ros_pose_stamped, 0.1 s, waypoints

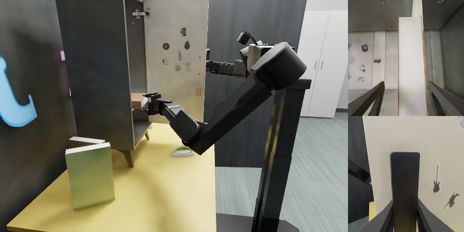R 280 -400 524, 44 88 16, 90 -45 0, 29. L 557 -130 362, 83 -55 0, 1 1 -100, 65. Camera 242 985 698, 13 -93 -34, -99 -14 0
right_pose: {position: {x: 0.2805, y: -0.4002, z: 0.5240}, orientation: {x: -0.550, y: -0.341, z: -0.648, w: 0.401}}
right_gripper: {position: 0.0291}
left_pose: {position: {x: 0.5568, y: -0.1301, z: 0.3619}, orientation: {x: -0.331, y: 0.626, z: -0.620, w: 0.339}}
left_gripper: {position: 0.0655}

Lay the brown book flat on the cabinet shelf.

right_pose: {position: {x: 0.2755, y: -0.3952, z: 0.5234}, orientation: {x: -0.546, y: -0.342, z: -0.648, w: 0.407}}
right_gripper: {position: 0.0219}
left_pose: {position: {x: 0.5327, y: -0.1379, z: 0.3625}, orientation: {x: -0.330, y: 0.629, z: -0.622, w: 0.329}}
left_gripper: {position: 0.0666}
